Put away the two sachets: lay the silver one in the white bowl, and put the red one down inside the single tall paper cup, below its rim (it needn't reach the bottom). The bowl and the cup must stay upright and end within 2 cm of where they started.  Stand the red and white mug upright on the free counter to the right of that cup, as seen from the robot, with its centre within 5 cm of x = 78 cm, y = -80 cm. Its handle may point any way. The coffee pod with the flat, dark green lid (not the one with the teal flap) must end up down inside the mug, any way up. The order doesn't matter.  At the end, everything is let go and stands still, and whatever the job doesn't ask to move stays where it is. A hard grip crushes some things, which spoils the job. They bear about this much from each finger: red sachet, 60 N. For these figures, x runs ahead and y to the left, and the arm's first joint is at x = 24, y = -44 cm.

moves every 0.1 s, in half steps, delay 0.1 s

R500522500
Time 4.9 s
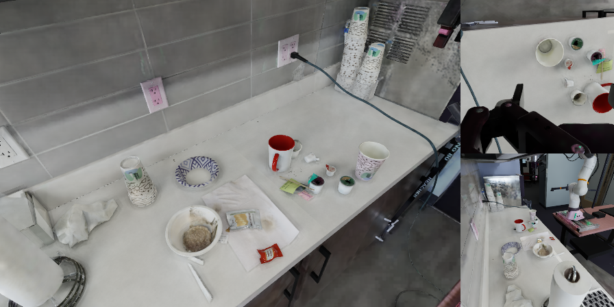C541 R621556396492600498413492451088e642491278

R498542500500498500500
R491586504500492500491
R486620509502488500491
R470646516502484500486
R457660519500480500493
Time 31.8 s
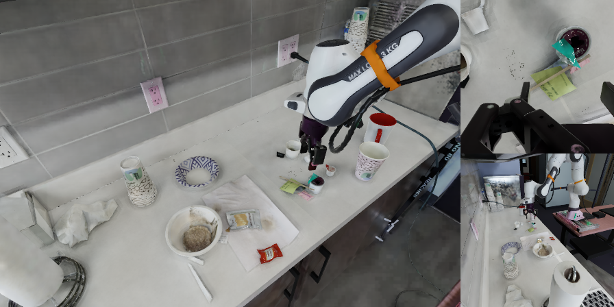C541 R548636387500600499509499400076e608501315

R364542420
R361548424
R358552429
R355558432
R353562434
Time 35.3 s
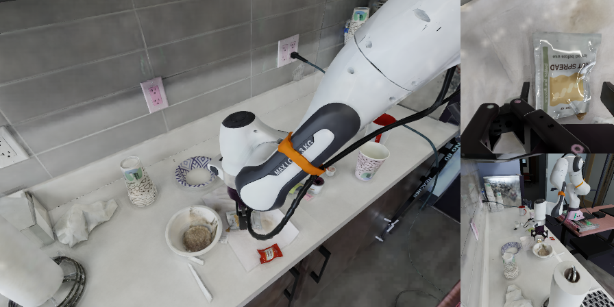C541 R502660357501600500508500400076e581518316

R500506502
R498512502
R497516503
R497522503
R497528503
R495530503
R493530505
R490528508
R488526508
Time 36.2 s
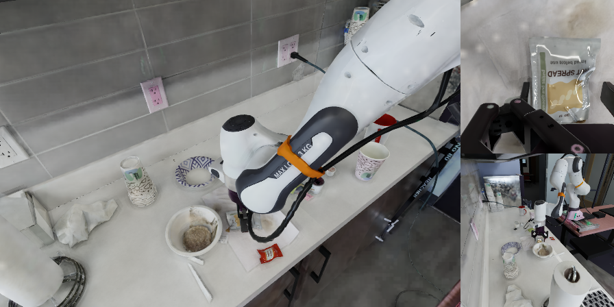C541 R503662357502600499508499400076e580519317

R488526509
R488526509
R488526509
R488526509
R487526511503500505500
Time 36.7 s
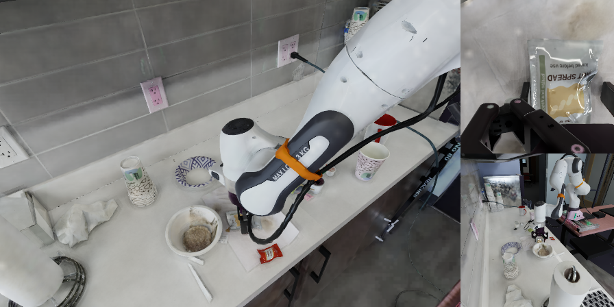C541 R503664356503600499508498400076e579520317

R487530511503500507500
R500500500500500500500
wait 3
R500502500500500500460
R500504500500500500460
R500506498500500500460
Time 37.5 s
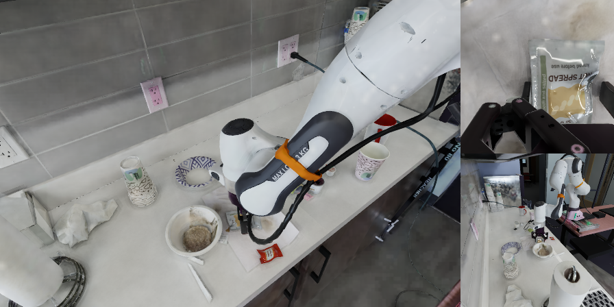C541 R502664357502600499508499400064e579521317

R504510493498500500460
R504488493498500500460
R504464493498500500460
R504444493498500500460
R501428494
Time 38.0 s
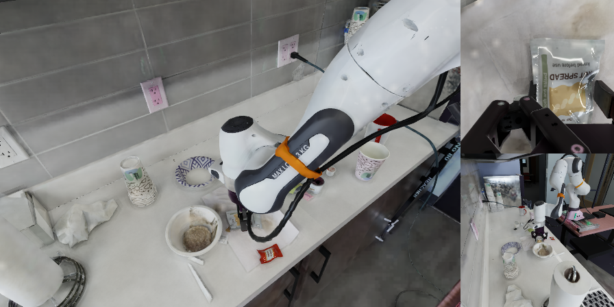C541 R503661357503600499508499400062e580519317

R502440492
R504460493
R507482489
R507496489
R507502489
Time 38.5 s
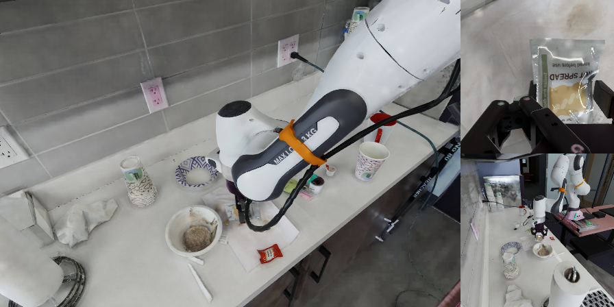C541 R502654358503600500508499400062e583516315

R504500491
R502498492
R501496496
R498496498
hold
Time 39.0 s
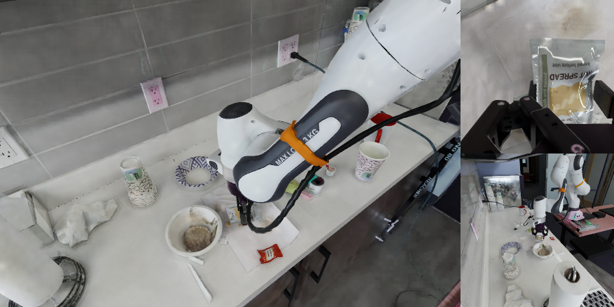C541 R503654357504600498508498400062e583515315

hold
hold
hold
hold
R498502502
hold
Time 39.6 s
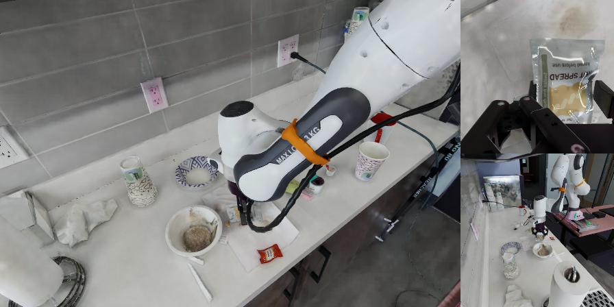C541 R503654356503600498507498400062e584515315

hold
R500482502
R500464502
R479440493500494500490
R463420483500490500490
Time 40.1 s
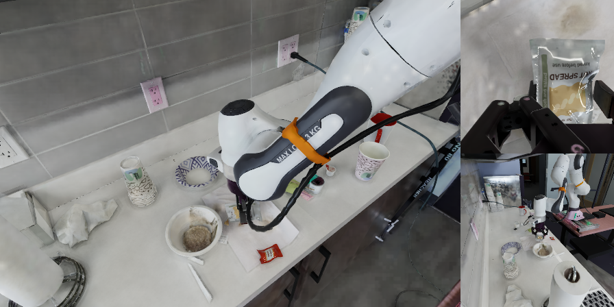C541 R502651357501600499509499400062e584514314

R426430465500482498490
R392446453500476498490
R368478448501470496490
R354508447501468494490
R362540458501470494490
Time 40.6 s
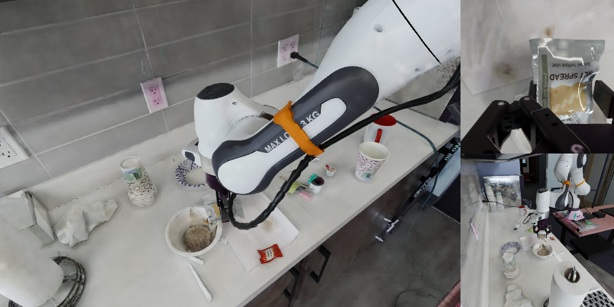C541 R484639347498600499523499403062e582515311

R371562471503476495490
R408576491504484493490
R438578504504490493490
R464570512504494491490
R480558516504496493490
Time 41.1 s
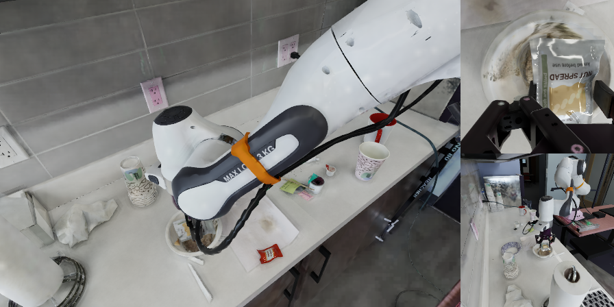C541 R469650341497600498533499405062e572526312

R486538515506496493490
R491524514506498493490
R491514512505498495490
R493510511505498495490
R493512511506498493490
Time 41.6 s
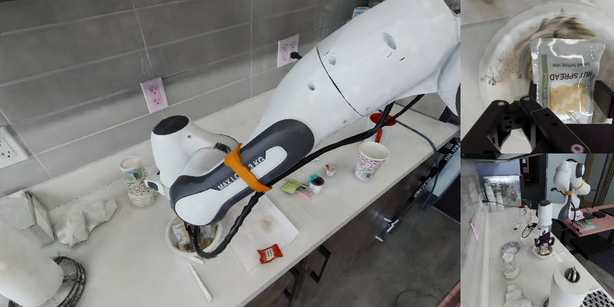C541 R468652342498600498533498406062e569530313

R496512509506498493490
R496512507504498493490
R497510505
R499506504
R499502504
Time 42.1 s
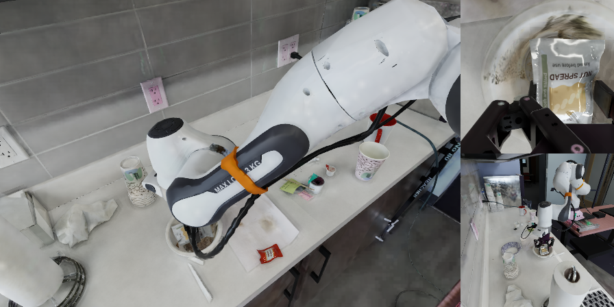C541 R467654343500600499535499406062e568531313

hold
hold
R502496498
R502498498
R504498499
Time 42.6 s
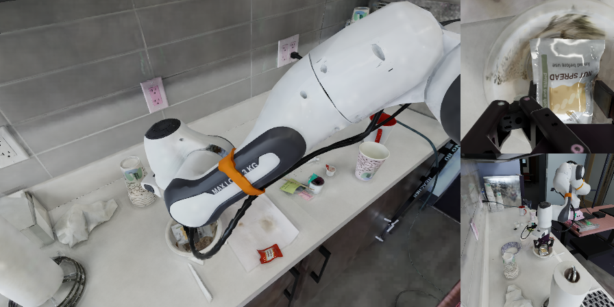C541 R467654343501600500534499406062e568532313

R504498499
R504498499
R504498499
R504498499
R504498499
R504498499
R504498499
R504498499
R504498499
R502498498
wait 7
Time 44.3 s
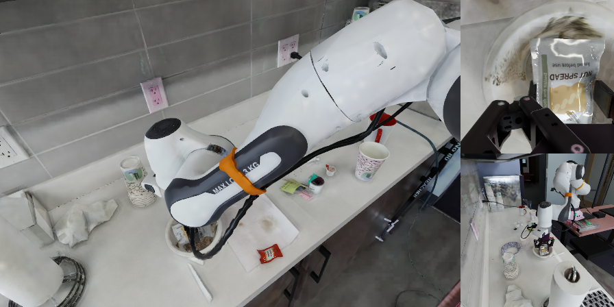C541 R467653343501600500534499406062e568532313

hold
R500502500500502502514
R500504502500502502512
R498504502500500502512
R498502502502500502506
R496480501
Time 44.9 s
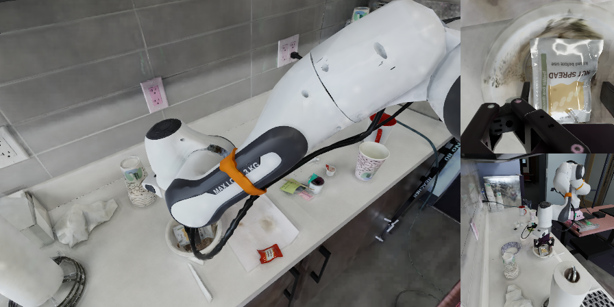C541 R468654343501600500534499406075e568531313

R496458501
R521436497
R550422489500498500500
R604442476498496500500
R645464467498494500500
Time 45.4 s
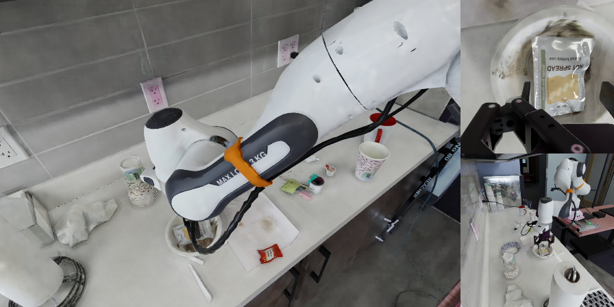C541 R473644343501600501534501406074e574523311

R673498459498492500495
R685520452498488502495
R686538450497486503491
R679546450497486503495
R660550456497488505494
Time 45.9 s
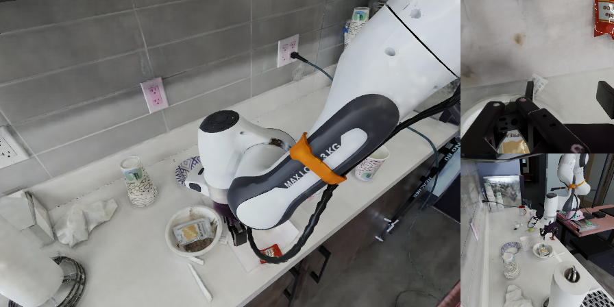C541 R502649336503600500537499407064e585510308

R639550464499490506500
R592544476499490506500
R553536485501492506500
R515520497501494506500
R495506505501494506500
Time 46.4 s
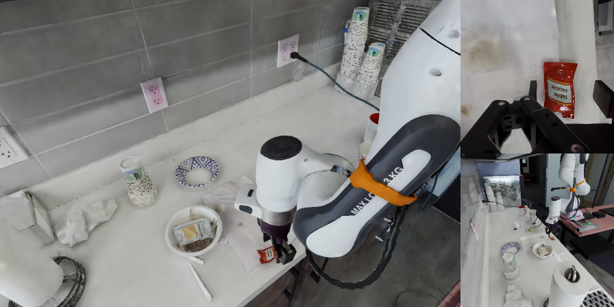C541 R522659330502600499540498408062e591505307

R485500511501496504500
R483496513501496504500
R483496513501496504500
R483496513501496504500
R483498511501496504500
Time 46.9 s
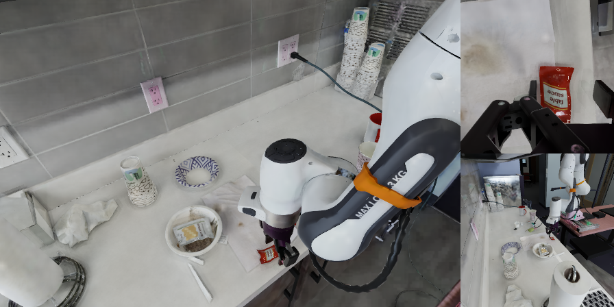C541 R522659330501600499540499409062e591505307

R486498509
R490500506
R494502501
R496504499
R499506496
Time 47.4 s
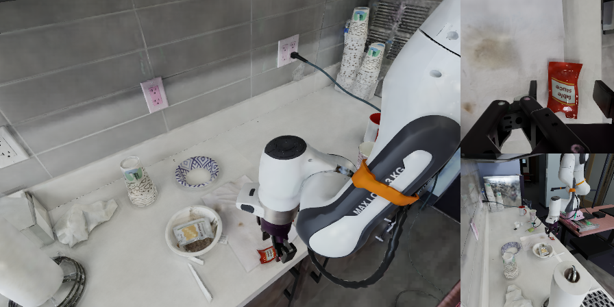C541 R521658332500600500542500409062e592505307

R499506496
R499506496
R498506498
R498504498
hold
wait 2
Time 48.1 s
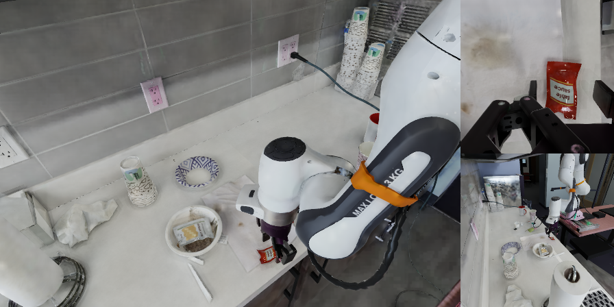C541 R521659332500600500542500409062e591506308

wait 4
R498506502500500500495
R495510503500498500495
R493516505
R495514505
R497516503
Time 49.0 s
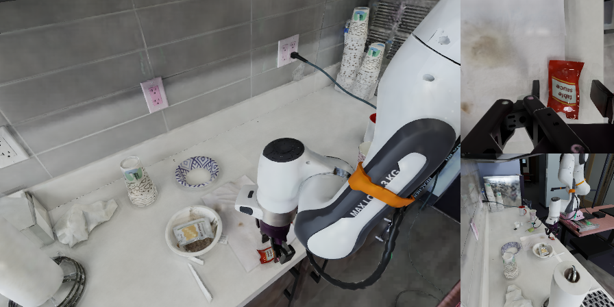C541 R520660332500600500542500409057e590507308

R499516504
R499516504
R501516504
R501514504
R501514506
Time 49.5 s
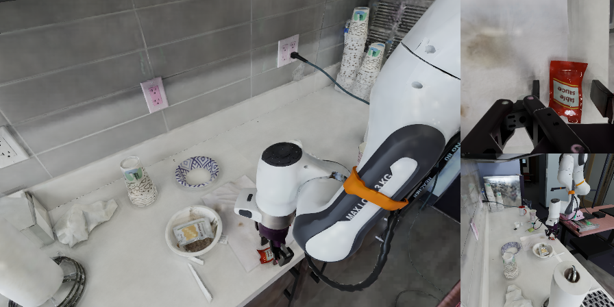C541 R519663331500600499543499410057e589508310

R501514506
R502514509
R503516507
R503520507
R503524507
